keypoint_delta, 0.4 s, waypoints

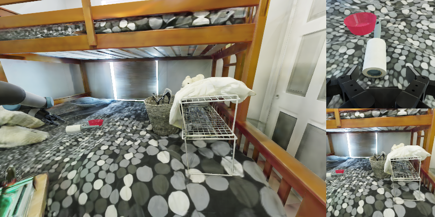R -810 386 870, 76 63 17, 30 -11 -95, 85. Camera 475, 0 30 95, 100 1 0

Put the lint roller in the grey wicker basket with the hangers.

R526564520501496507504496498
